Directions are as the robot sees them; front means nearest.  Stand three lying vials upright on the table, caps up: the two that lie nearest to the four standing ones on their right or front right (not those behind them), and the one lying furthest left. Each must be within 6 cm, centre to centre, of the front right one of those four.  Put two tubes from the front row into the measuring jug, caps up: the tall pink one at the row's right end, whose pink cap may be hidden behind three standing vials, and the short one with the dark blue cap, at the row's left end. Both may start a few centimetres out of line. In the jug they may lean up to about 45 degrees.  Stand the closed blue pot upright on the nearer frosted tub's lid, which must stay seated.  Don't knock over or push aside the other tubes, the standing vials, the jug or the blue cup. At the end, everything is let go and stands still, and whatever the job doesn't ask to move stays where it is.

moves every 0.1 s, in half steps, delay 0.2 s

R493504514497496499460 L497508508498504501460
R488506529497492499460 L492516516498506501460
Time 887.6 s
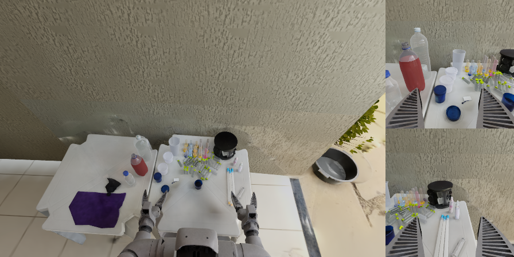C550 R569769353506533594600499493119e540724192 L437773359505537593600498496119e427720197

R477506550496488500460 L487530527496510502477
R470508564495484498460 L484540535496514502500
R470504569495482498466 L484540539496516500500
R470504570495484498490 L483540544496516500500
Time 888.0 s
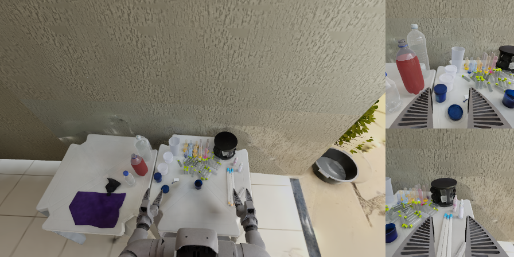C550 R565773361500538593600498501043e545737200 L434779363510540591599499489076e422727201

R469504573497484497500 L484542545496518502500
R467506574495482498500 L482542546496518502500
R479502550497488497500 L487528531496512502500
R484500552497488497500 L487528531496512502500
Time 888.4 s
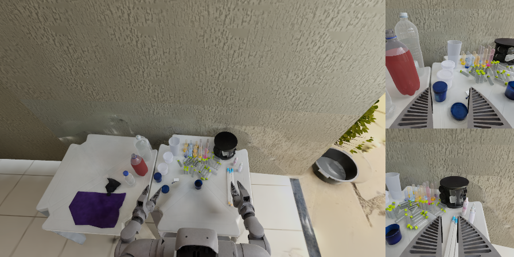C550 R559775372491541591599498511031e553753214 L431786370520543588598499479076e415736210

R475510560495484498500 L483538537496514502500
R473508572494484496500 L477544544494516502500
R479504550497488497500 L485526532496512502500
R479502550497488499500 L485526532498512501500
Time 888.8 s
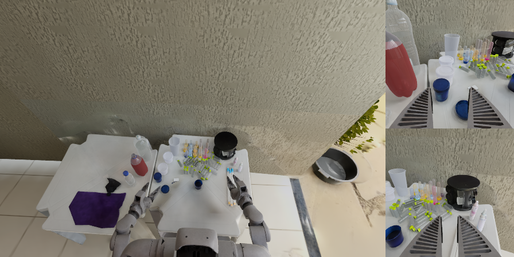C550 R555777383483545587598497521031e562763232 L428794377527546585595499470076e406741219

R471510557493484499500 L482536535496514502500
R470510569492482497500e553512608 L475538545497516503500
R482502551497488497500 L484520535499512503500
R486502549497490497500 L491512525498508501500
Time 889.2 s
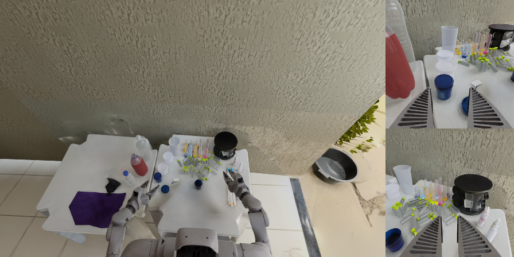C550 R549779394474549583595497531031e569768249 L425802383535549580592499461076e399744230

R473512556495486498500 L495514519498508501500
R472510570494484496500 L493518520498508501500
R484502550497488497500 L495510515
R486500549497488497500e534482568 L499502509
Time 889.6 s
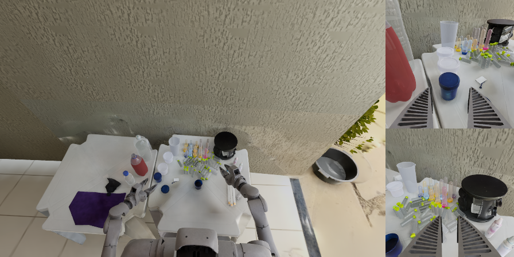C550 R544782404468553579592497540031e575768265 L422806388539551577589499455076e394745238

R474508558493484499500
R478502574495484498500
R486494555499490498500
R485494554499490498500
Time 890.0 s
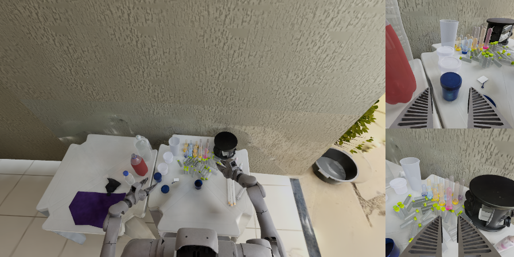C550 R539785414461557572587498549031e581764280 L421806389540551576589499454076e393745240

R473504561495486498500
R478500574497484497500
R490490556499490498500e517464562
R491494553499492498500e509466555
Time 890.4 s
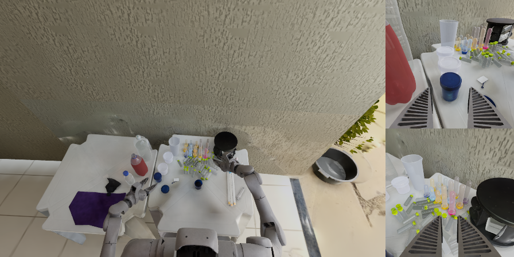C550 R534788424455561565582500557031e583759293 L422806389540551576589499454076e393745240

R483506552498490496500
R483502554499492498500
R487498547500494500500
R487498536500494500500
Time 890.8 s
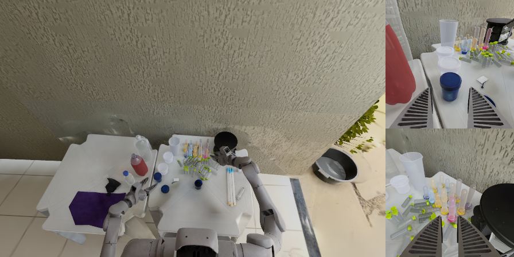C550 R531790434451563560578500563031e584753304 L422806389540551576589499454076e393745240

R489500526
R489502520
R488506513
R492506512
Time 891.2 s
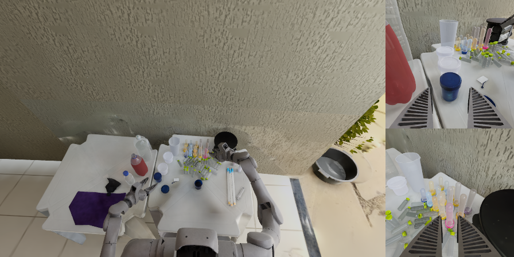C550 R528791440449564558576501565031e582750311 L422806389540551576589499454076e393745240

R494504511
R493504509
R493504509501498497500
R493504509
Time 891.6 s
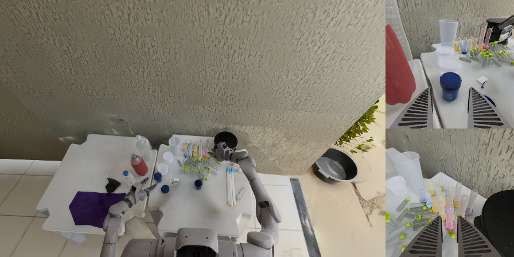C550 R527793441449563558576501565031e580750312 L422806389540551576589499454076e393745240

R495500509
R496500506
R497500503
hold
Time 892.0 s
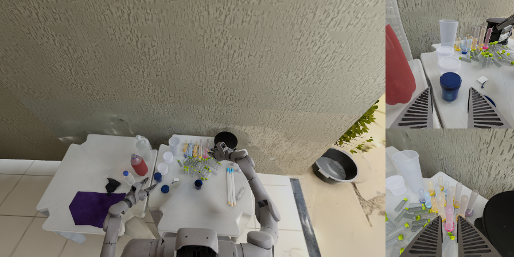C550 R526794442450564558576500565031e580750313 L422806389540551576589499454076e393745240

hold
hold
hold
hold
hold
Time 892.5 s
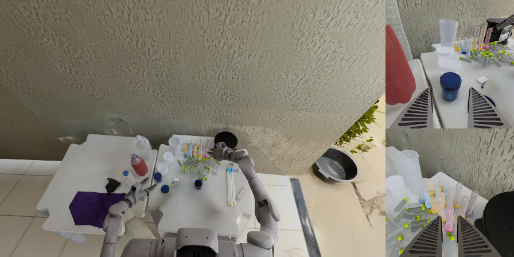C550 R526794443449564558575500566031e579750313 L422806389540551576589499454076e393745241

R494508507 L502506506
R488518513 L507514512
R476534525 L514528529
R472540531 L515534537
R476530527 L509522533
R484516519 L508518529
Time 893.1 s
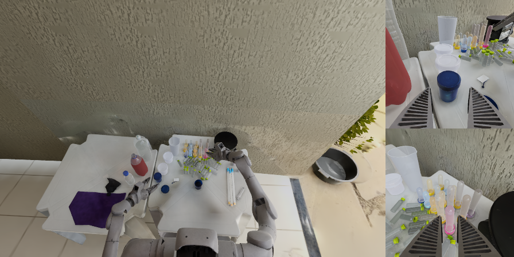C550 R523800446449564558575500566031e576749315 L425811392541551576588499453076e393747244

R491510515 L509520527
R494508511 L508518525
R497506510 L505512522
R497504508 L502510516
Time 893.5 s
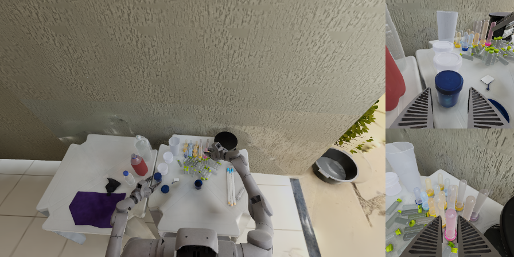C550 R519804449449564558575500566031e572749317 L427816398541551576588499453076e394750249

R498504505 L503508512
L502508510
L502506510
L502506510
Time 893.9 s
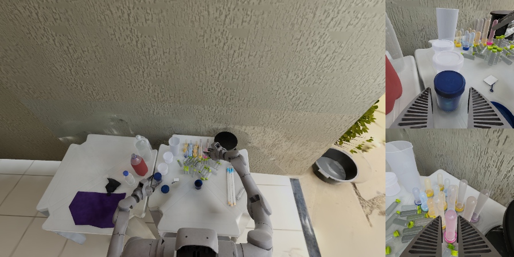C550 R519805450449564558575500566031e570749318 L428819400541551576588499453076e395752253

L502506510
L501506508
L500504506
L500502504
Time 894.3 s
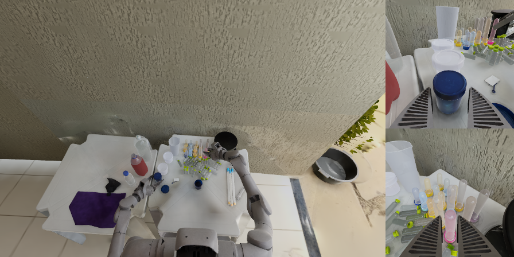C550 R519805450449564558575500566031e570749318 L429820402541551576588499453076e395752254

hold
hold
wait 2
R500500500500500500484 L498500501500500500476
R500500500500500500484 L500500500500500500476
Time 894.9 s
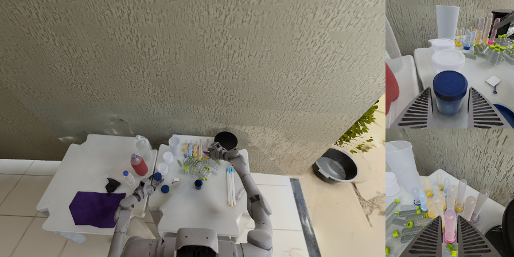C550 R519805450449564558575500566031e570749318 L429820403541551576589499453076e395753255

R500500500500500500492 L500500500500500500490
R500500500500500500495 L500498500500500500495
R502486499500500500495 L500498500500500500495
R505470496500500500495 L500500500500500500495
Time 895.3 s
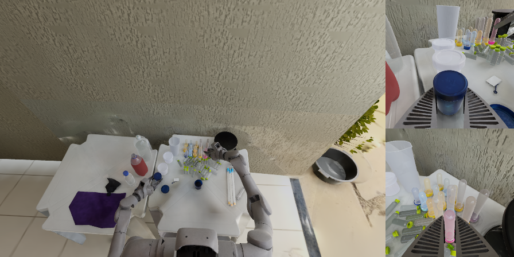C550 R519805450449564558575500566021e571748318 L429820403540551576589499454057e395753255

R509448490497500503505 L498488496500500500505
R510432487496500506500 L498474494
R510444492 L495478493
R503458490493502509500 L497462493
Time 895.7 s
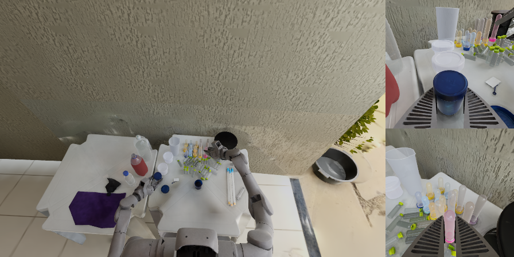C550 R519798449449564558575501566021e572748319 L429818403540550576588500453057e395752254

R496462484486504514500 L496440491
R496464484486502514500 L499434492
R487468484486502519500 L504438500
R486474482482504525500 L508436510
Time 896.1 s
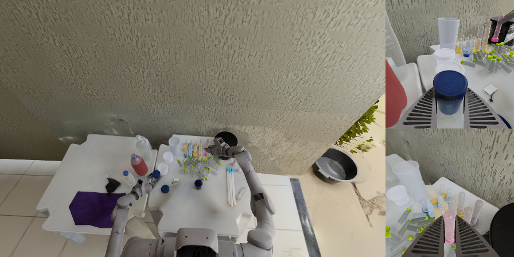C550 R519789447445563555575509565021e574745320 L428809402540550577589500454057e393751252

R486484482485502521500 L507444512
R487484484484502519500 L514466535
R485480480481504523500 L525482557
R487478484482504520500 L526486558
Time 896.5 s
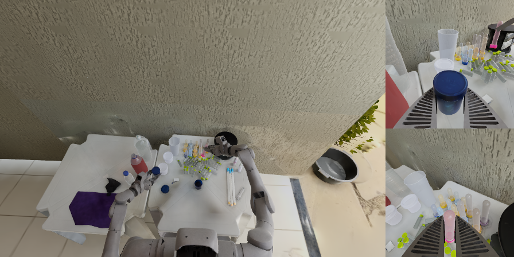C550 R517785444437560550574526562021e573743323 L430798404540551576589499453057e392749254

R484480481481502523500 L522500558
R480472478479502528500 L525520561
R487480484486502519500 L513514542
R484480483485502521500 L501508523
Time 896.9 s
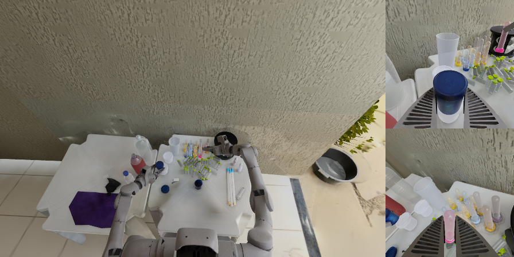C550 R514781441430556544570544556021e572741325 L436798415541551576588499453057e392752265

R480474478479504528500 L500522511
R479472476474504532500 L502518504
R474468474474502532500 L499504503
R477468475476504531500
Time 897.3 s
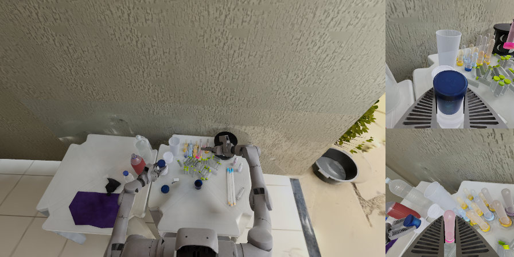C550 R511777438422549539562562548021e570739327 L437802419541551576588499453057e393753270

R477466475477504533500e502492506
R476474473474502532500e504492505
R486478476475504528500
R484472476475504530500
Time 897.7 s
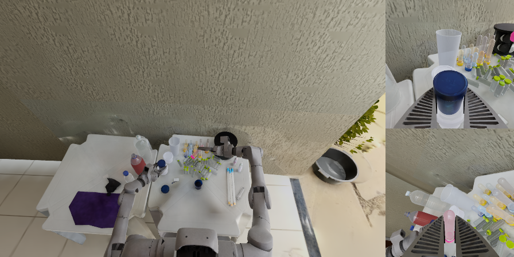C550 R506771433413535534547581535021e569737329 L437802419541551576588499453057e393753270

R477472470474502532500
R477474470474502532500
R476472473474504532500
R483480474475504530500
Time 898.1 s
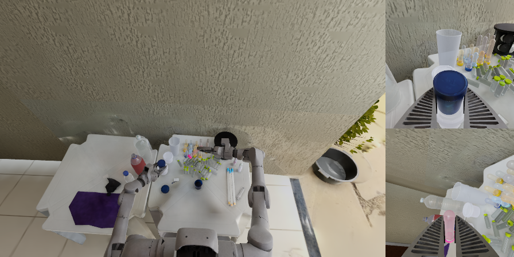C550 R503765429408522532529594519021e568735330 L437802419541551576589499453057e393753270

R489484472475502530500
R486482471475502530500
R488484477476504527500
R492496480485502517500
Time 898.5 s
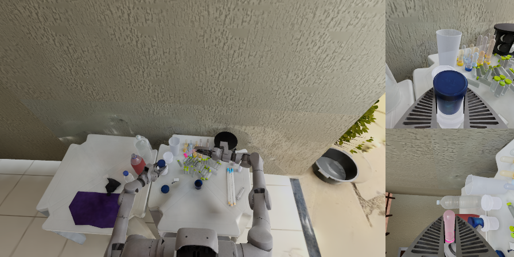C550 R498759425405506532507600502021e569738328 L437802419541551576589499453057e393753270

R492496480488500513500
R491482482488500518500
R491488482489500515500
R491494484492500512500
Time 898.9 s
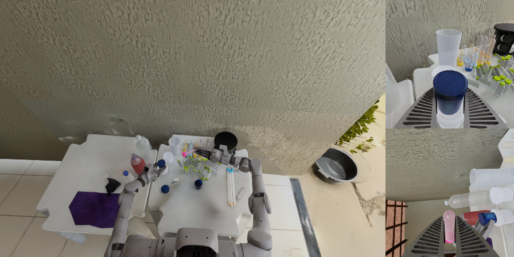C550 R497756423406497534494599491021e569743324 L437802419541551576589499454057e393753270

R493488488494500511500e513518479
R493488488493500509500e520516479
R506494500494504507500
R500494496495502509500
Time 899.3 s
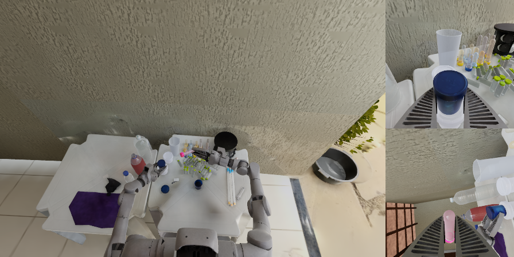C550 R494754420406492534486598485021e569746321 L437802419541551576589499454057e393753270

R498494494495500509500
R500492496e513504490
R500496496e518504491
R509492505
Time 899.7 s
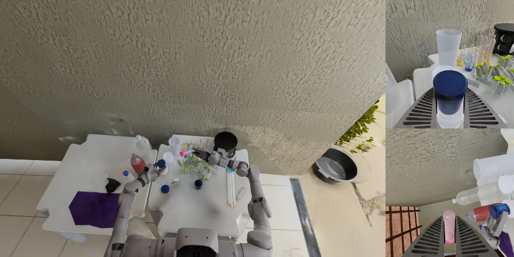C550 R493754419407489535481596481021e570748319 L437802419541551576589499454057e393753270

R506488504
R503490501
R502494499
hold
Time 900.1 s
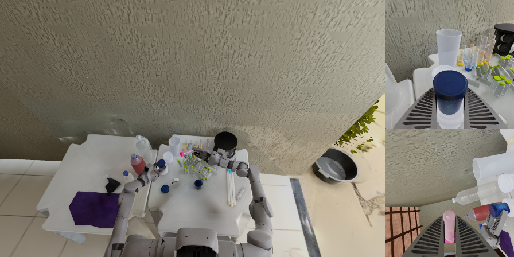C550 R494754419407489535481596481021e572749318 L437802419541551576589499454057e393753270

hold
hold
hold
hold
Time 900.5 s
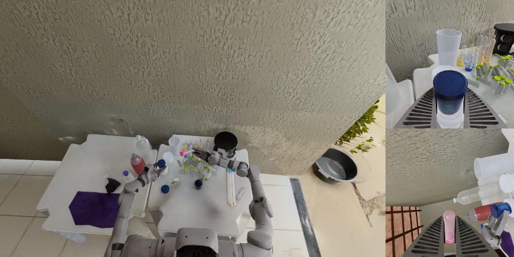C550 R494753419407488535481596481021e572749318 L437802419541551576589499454057e393753270

hold
L500500500500500500515
L500500500500500500515
L500500500500500500510
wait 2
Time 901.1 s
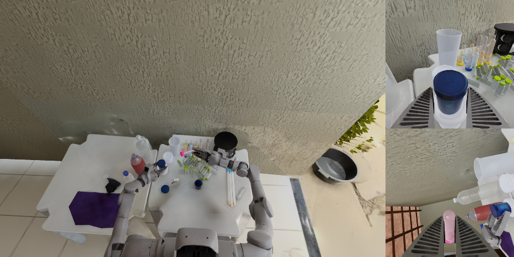C550 R494753419407488535481596481021e572748318 L437802419540551576589499454069e393753270

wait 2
L495490489
L490480480
L481458458501502497500
L477440443
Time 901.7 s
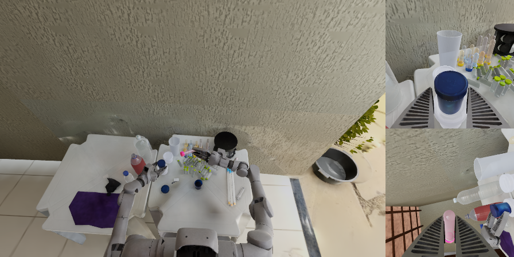C550 R494753419407488535481596481021e572748318 L436800419540550577589500454070e393753268

L488432449504508488500
L506428461506512478500
L525424477510514472500
L543428484513516469500
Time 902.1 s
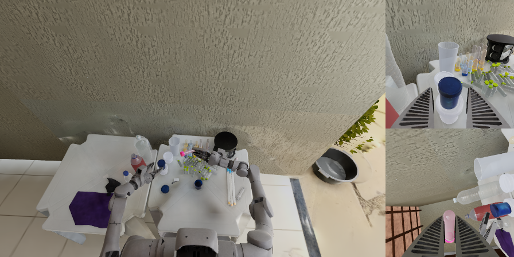C550 R494753419407488535481596481021e572748318 L432785409548544576586494450070e391750260

L557430487515516468500
L566430488515514468500
L572432486515516468500
L576434484517516467500
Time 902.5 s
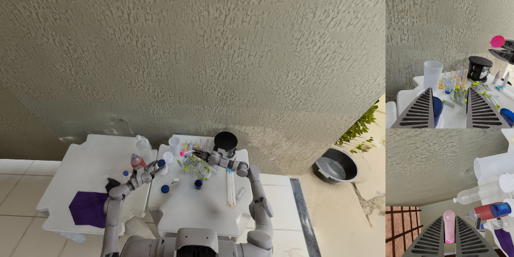C550 R494753419407488535481596481021e572748318 L443771406563525573577481439070e394752258

L572432486517516467500
L572432486514516466500
L572434490513514469500
L571438495514514471500
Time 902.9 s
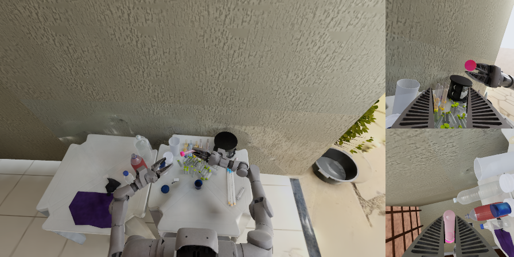C550 R494753419407488535481596481021e572748318 L459759403575501566564472429070e399757260

L557454507510508481500
L540470518505504491500
L531480518505502496500
L526486515
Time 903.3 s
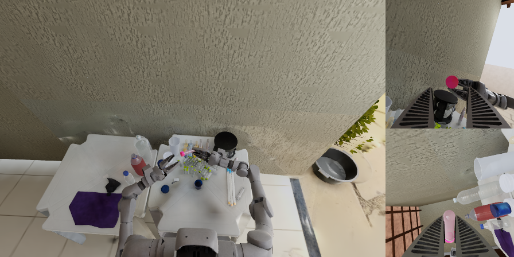C550 R494753419407488535481596481021e572748318 L470751403578488561555468423070e404761264

L518490512
L515492509
L514494507
L513494505
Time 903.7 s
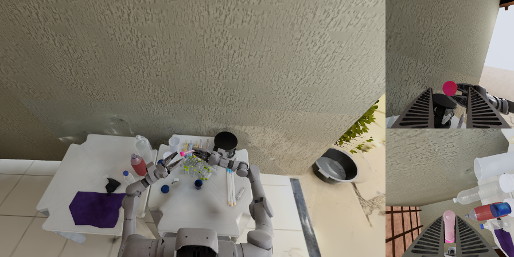C550 R494753419407488535481596481021e572748318 L474749406578486561555469422070e406762268

L511496506
L511498506
L511498506
L509500507
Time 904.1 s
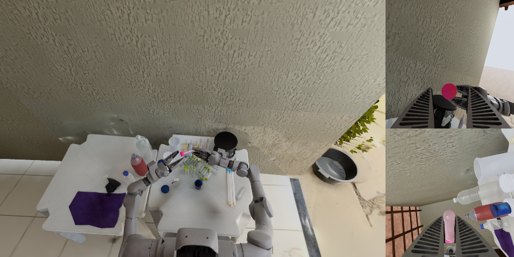C550 R494753419407488535481596481021e572748318 L477747408578485561555469422070e407763270

L506500504
hold
hold
hold
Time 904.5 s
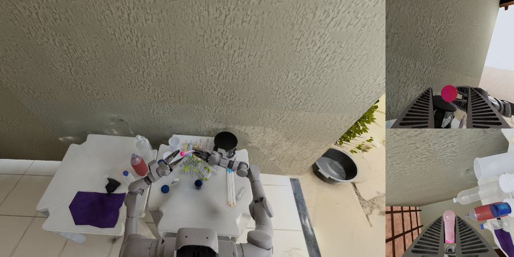C550 R494753419407488535481596481021e572748318 L478747409578485561555469422070e407763271

hold
L502502499499502498460
L502500499499502498460
L501498497499500498475
L501498497500500500495
L501498497500500500495
